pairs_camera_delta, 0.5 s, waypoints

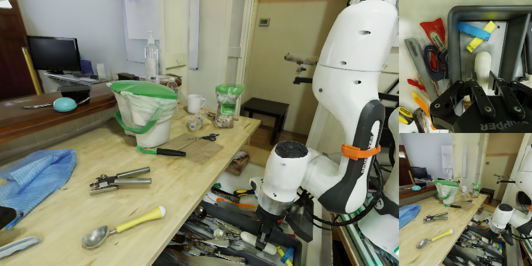R 190 339 619, -7 89 46, -49 37 -79, 29. Camera 413, 4 -90 -44

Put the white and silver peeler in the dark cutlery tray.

position x=-3 y=+0 z=+1 rotation rx=+0.1 ry=+0.1 rz=+0.3 grip=-29
